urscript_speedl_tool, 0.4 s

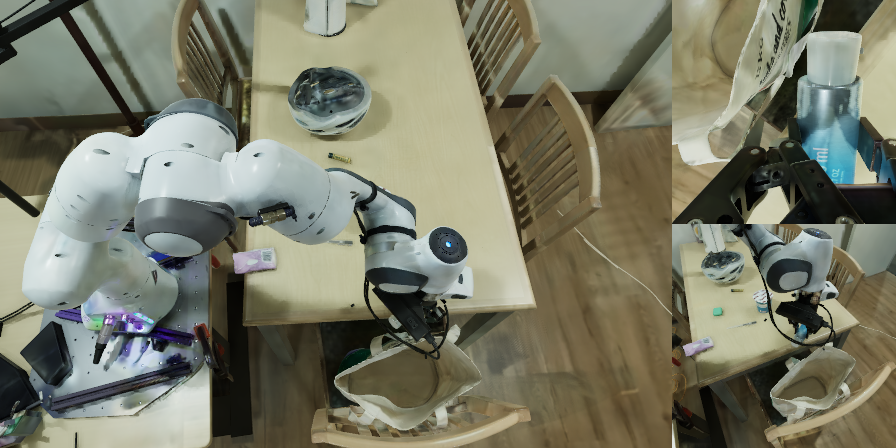R 182 1022 297, -2 100 -2, -63 0 78, 44. Camera 1111, 0 89 45, 100 0 0

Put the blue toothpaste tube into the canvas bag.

speedl(in_tool([0.103, -0.102, 0.007, 0.01, 0.01, 0.26]), a=5)
rq_move(245)
